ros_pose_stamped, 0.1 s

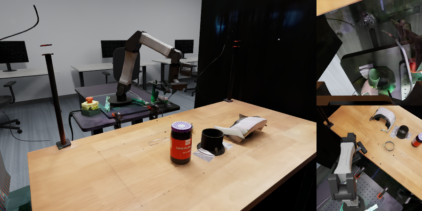R 157 248 78, -21 4 -98, -21 -98 1, 50. Camera 1139 -394 400, -82 47 -33, 50 86 0
pose: {position: {x: 0.1573, y: 0.2482, z: 0.0775}, orientation: {x: -0.989, y: 0.106, z: 0.105, w: 0.007}}
gripper: {position: 0.0497}

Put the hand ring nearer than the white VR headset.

pose: {position: {x: 0.1489, y: 0.2432, z: 0.0614}, orientation: {x: -0.992, y: 0.069, z: 0.104, w: 0.003}}
gripper: {position: 0.0505}
